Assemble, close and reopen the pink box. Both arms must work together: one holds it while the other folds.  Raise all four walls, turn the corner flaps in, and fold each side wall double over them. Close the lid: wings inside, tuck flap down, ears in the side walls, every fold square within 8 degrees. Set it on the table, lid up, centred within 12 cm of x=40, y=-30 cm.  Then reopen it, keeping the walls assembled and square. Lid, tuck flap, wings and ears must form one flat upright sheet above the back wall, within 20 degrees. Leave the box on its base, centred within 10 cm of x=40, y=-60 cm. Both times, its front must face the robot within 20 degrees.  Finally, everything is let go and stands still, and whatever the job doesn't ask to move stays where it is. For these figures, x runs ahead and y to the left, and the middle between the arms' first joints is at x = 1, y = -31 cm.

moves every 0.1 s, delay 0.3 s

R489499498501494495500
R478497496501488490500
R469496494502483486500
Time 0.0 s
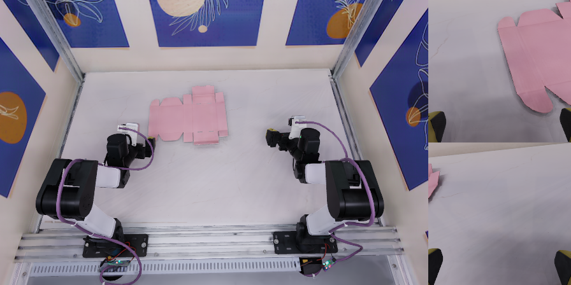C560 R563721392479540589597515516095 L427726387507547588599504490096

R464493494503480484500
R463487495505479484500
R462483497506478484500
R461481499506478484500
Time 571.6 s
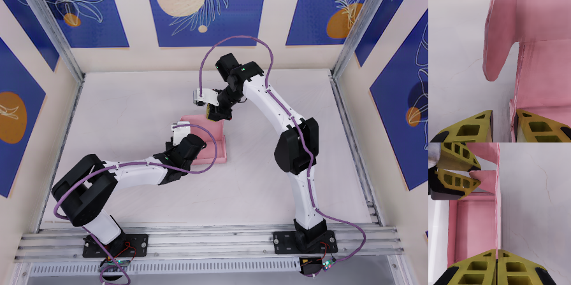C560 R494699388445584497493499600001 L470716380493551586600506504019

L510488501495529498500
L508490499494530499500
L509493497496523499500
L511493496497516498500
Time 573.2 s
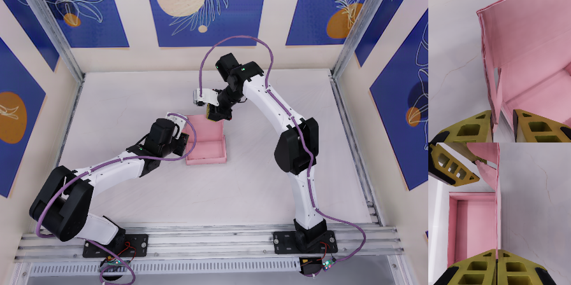C560 R494699388445584497493499600001 L471712381530560574591504459019

L497500502498502501506
L495500504496504502506
L495500504496504502500
L499503501497504502500
L502508496497504502500
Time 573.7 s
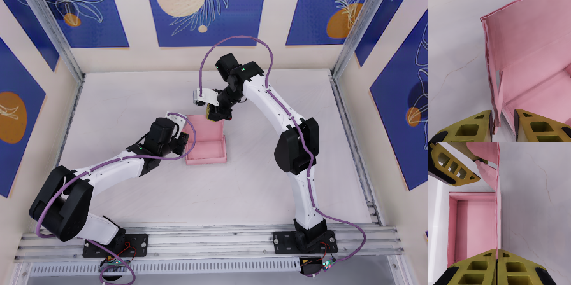C560 R494699388445584497493499600001 L470711381530561573591504459022

L501509496491503505500
L501507496486502507500
L500507497482501510500
L498516494477500512500
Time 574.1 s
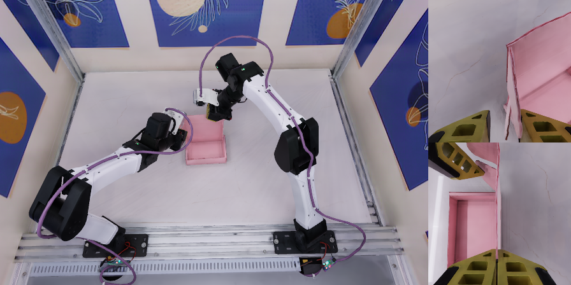C560 R494699388445584497493499600001 L469709383532562572590503457024

L495527489473500514500
L493531486471500514500
L492530484471500514500
L492528484471499514500
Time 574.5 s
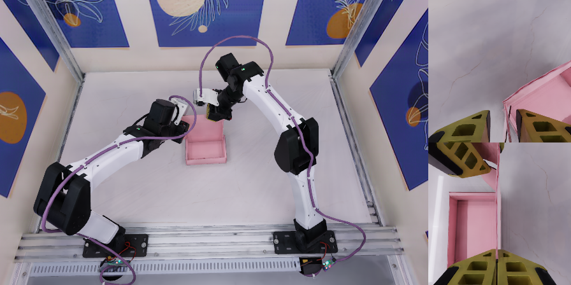C560 R494699388445584497493499600001 L471703385529570565590504456024

L492526483477500511500
L492526483483500508500
L492526482487500506500
L495522488491500505500
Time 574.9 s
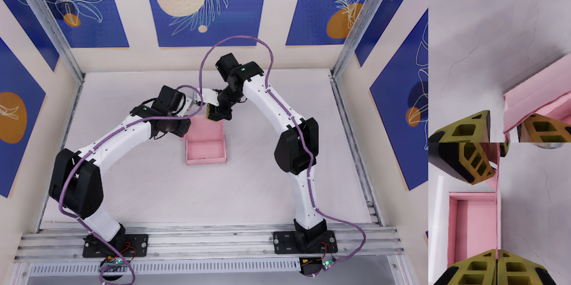C560 R494699388445584497493499600001 L471704386521584550590504456024

L497520491493500504500
L498519493493500503500
L498517494494500503500
L499513495496500502500
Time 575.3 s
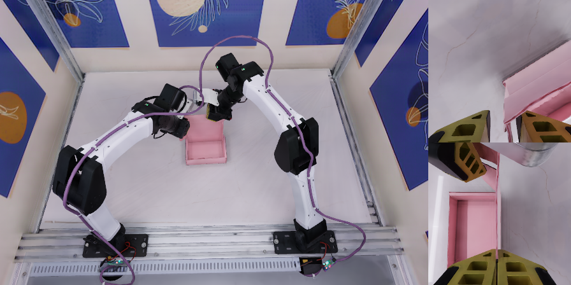C560 R494699388445584497493499600001 L470706383518588544589504456024

L499506497
L500502498
L500502498
L500502498
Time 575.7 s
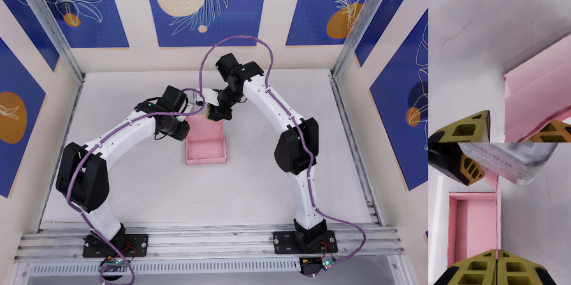C560 R494699388445584497493499600001 L469710382515591539589504455024

L500502498
L500502498
L500502498
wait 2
L500498501
L500498501
